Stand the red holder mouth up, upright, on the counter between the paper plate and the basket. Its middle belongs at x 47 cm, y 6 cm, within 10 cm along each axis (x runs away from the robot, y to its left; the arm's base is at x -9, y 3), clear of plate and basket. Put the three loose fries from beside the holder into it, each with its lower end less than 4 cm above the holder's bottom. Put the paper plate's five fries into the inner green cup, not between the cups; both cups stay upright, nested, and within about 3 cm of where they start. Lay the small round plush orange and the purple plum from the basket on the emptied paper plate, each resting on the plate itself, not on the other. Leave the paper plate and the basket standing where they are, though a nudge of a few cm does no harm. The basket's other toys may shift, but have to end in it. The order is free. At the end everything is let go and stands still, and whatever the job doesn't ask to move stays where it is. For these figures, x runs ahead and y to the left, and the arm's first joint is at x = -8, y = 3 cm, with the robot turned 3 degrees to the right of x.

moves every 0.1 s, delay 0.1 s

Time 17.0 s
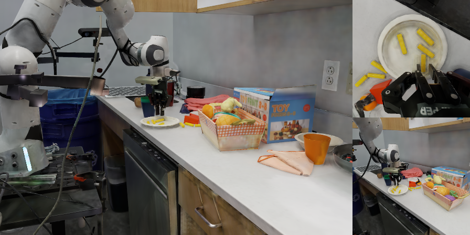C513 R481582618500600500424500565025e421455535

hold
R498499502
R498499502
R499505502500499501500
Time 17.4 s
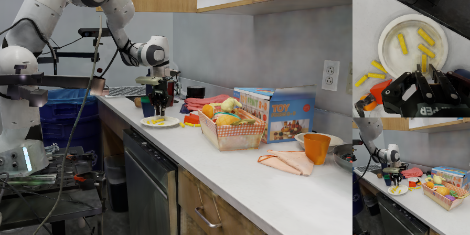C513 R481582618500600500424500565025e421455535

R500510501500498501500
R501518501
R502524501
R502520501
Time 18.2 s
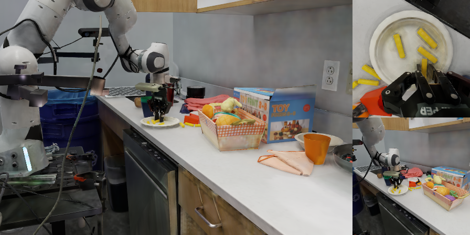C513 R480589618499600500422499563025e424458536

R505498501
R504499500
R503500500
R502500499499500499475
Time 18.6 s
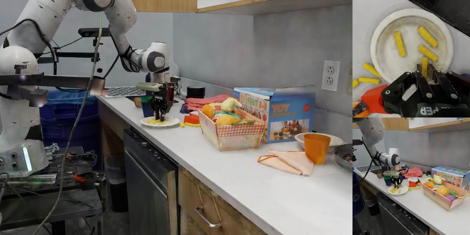C513 R481588618499600501422499563025e424458536

R500501500499500500475
R499501500499500500479
R499501501499500500488
R498495499499500500489
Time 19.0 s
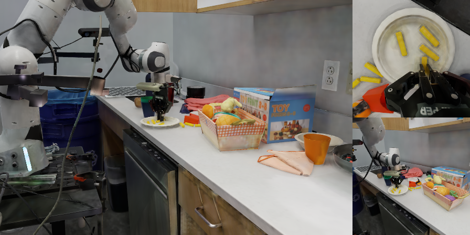C513 R481588618500600501422500563012e424458536

R497490498499500500489
R495474498
R494458498
R489442507499499501490
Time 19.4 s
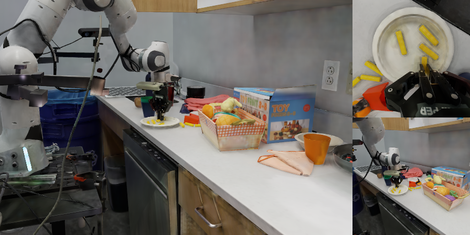C513 R482587619501600500422500563012e423458536

R483431515500498501490
R475434527500496501490
R471441535500495502490
R469460539500495502490
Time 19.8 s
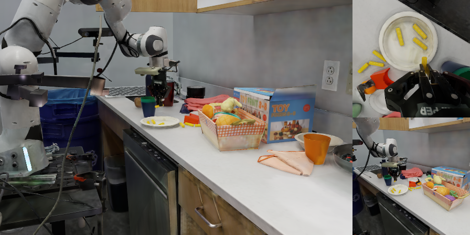C513 R479569625502600500421502561012e418453535

R472477538500496503490
R477489532500498503490
R482497527500499503490
R487500523500500503490
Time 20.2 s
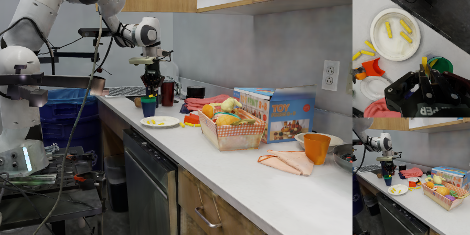C513 R471561635502600500417502556012e415453538

R489501520
R491500517500500502490
R492499514
R493499510
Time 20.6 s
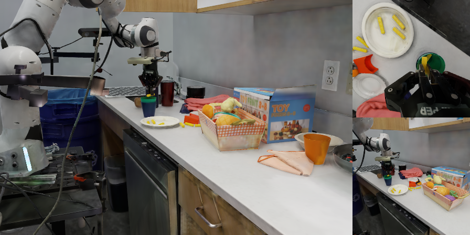C513 R468562642501600500416501555012e415455541

R494498509
R494498508500500501490
R494498509
R493498509499499501490
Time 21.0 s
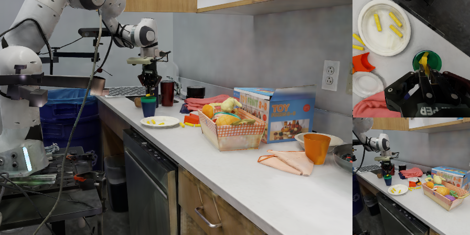C513 R468562644501600501416501554012e415456542

R494498506
R495498504
R497498502
R497498501
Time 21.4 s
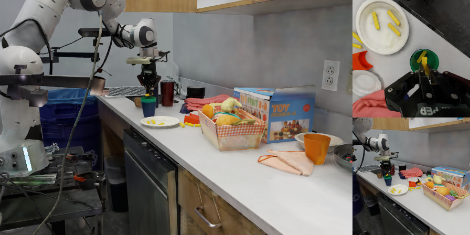C513 R467562645501600500415501553012e416457543

R497498501
R498498501
hold
hold
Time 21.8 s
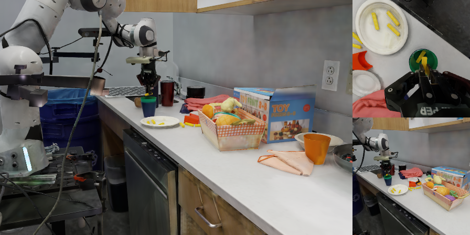C513 R466561646501600499415501553012e416457543

hold
hold
hold
hold
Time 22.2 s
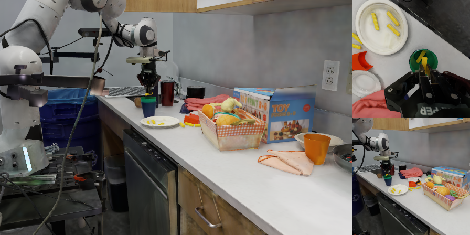C513 R466561646500600500416500554012e416458543

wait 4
R499505499
R499510499
R499522499
R499532500
R500538501
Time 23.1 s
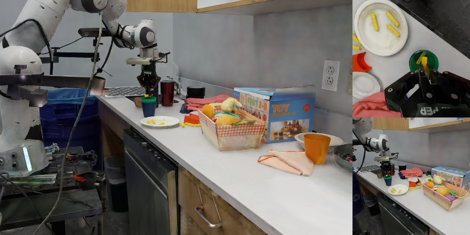C513 R466564645500600498416500554012e417458544

R500539501
R501529501
R501518500
R502508500
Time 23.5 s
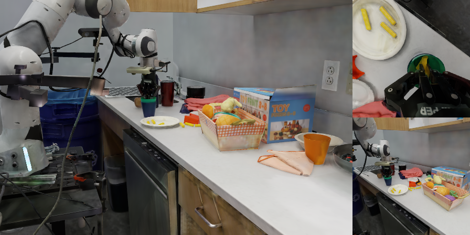C513 R465575645498600498416499553012e420462546

R502502500
R502500499502501498514
R502500499502501498509
R502500499502500498509
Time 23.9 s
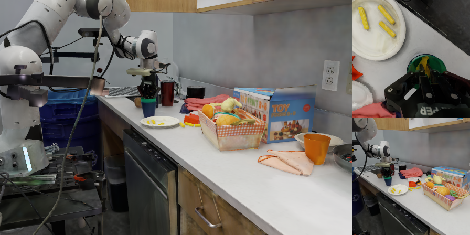C513 R466575646499600499416499554021e420463546

R501501498
R499494496
R497487495
R496473495
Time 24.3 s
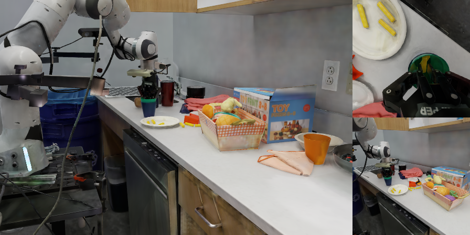C513 R466576646500600500416500554020e420462546

R496462495
R495460494
R493461492
R492473487498495503500
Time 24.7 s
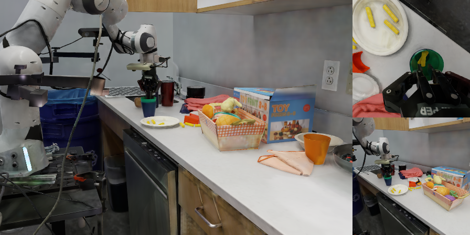C513 R467567646502600501416501554020e417459544

R492485481498490503500
R493494469498483503500
R495498458498479504500
R496498450499478504500
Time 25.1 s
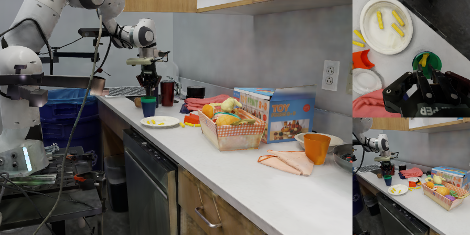C513 R467562641503600500412503547020e415455541

R496496448501478503500
R495495454501481502500
R493498454501481502500
R492501453501481502500
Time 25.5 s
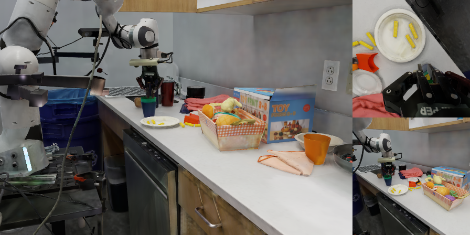C513 R469563627501600499404502529020e413449533

R492503456502481502500
R494511458502481502500
R494519460502481501500
R494523464502482501500
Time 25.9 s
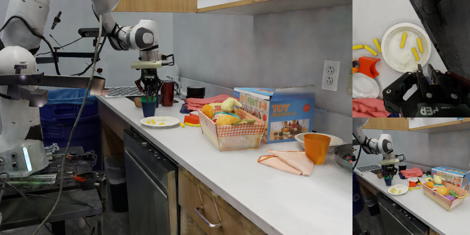C513 R469565614501600499401501512020e410445528

R493517476502487502500
R494516483501488502500
R496514489501489501500
R497515491502489501500
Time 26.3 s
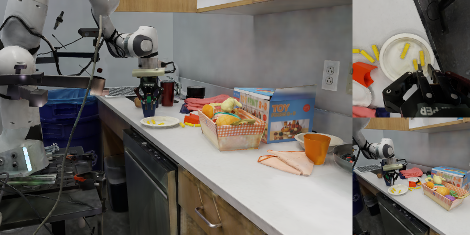C513 R469573605500600499400500500020e410444525

R498515492502490501500
R500513493501491500500
R501511496501492500500
R502510499501494500500
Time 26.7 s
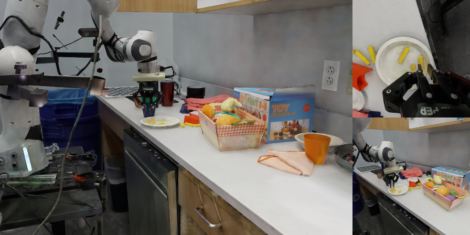C513 R468577602500600499400500493020e410444524

R502510501501495501500
R503511501501495501500
R503512502501495501500
R504512502501495501500
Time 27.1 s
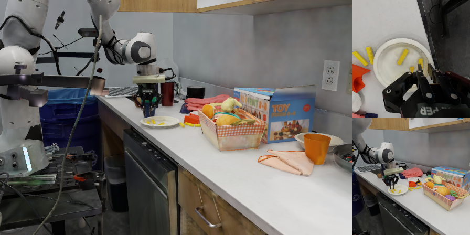C513 R467579601500600499400500491020e411444524

R504510502501496501500
R504507503501497501500
R504504503501497500500
R504503504501497500500
